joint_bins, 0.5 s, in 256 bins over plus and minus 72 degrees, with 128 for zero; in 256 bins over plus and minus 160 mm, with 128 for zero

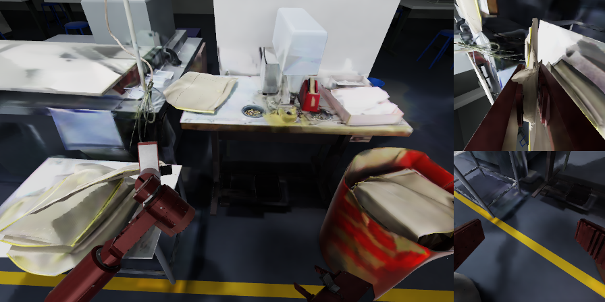R joints 126 -64 -100 -86 66 37 -48, 561 -267 -198, 63 48 -61, 55 -83 -9, 92. L joints 11 100 -48 -85 28 95 43, 770 231 93, 73 31 -61, -62 -7 -78, 9. Base. Head 0 43. Camera 325 -1 580, 73 1 -68, 1 -100 1

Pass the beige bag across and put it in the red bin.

129 129 121 113 136 114 108 220 117 131 128 113 79 144 168 0 128 128 128 128 128
